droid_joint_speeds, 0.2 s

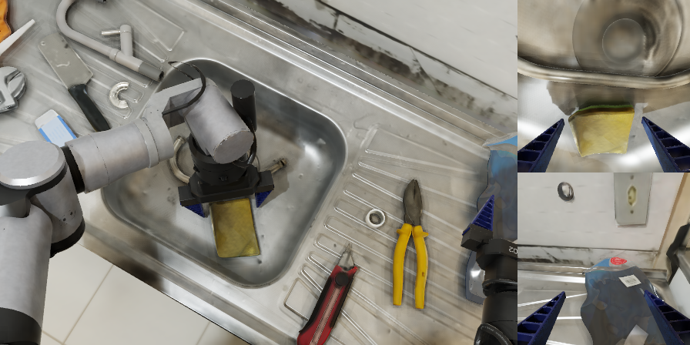R joints -10 -9 -4 -116 -18 45 -96, 533 -217 225, 95 15 -28, 15 -99 -4, 103. L joints -52 45 -53 -69 77 79 21, 361 206 18, -16 -14 -98, 64 -77 0, 101. Camera 185 45 1029, 25 14 -96, 49 -87 0

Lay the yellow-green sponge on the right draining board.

[0.00, 0.00, 0.00, 0.00, 0.00, 0.00, 0.00, 0.00, 0.00, -0.01, 0.00, 0.02, 0.00, 0.00, 0.01, 0.01]
